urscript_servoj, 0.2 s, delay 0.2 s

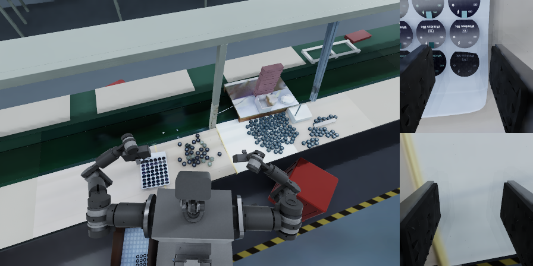R joints 138 -68 36 108 42 -100 -125, 410 -291 54, 31 11 -94, 12 -99 -7, 37. L joints -127 -59 141 -112 -50 108 107, 379 360 56, -1 -2 -100, -23 97 -1, 33. Camera -134 -15 1278, 52 0 -86, 2 -100 1
servoj([2.4128, -1.1792, 0.6273, 1.8803, 0.7306, -1.7506, -2.1893]) # right
rq_move(145) # right
servoj([-2.2092, -1.0373, 2.4640, -1.9551, -0.8807, 1.8824, 1.8738]) # left
rq_move(157) # left

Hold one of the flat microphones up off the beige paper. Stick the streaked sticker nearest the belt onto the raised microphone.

servoj([2.4067, -1.3110, 0.3919, 1.7934, 0.3995, -1.4128, -2.2480]) # right
rq_move(160) # left
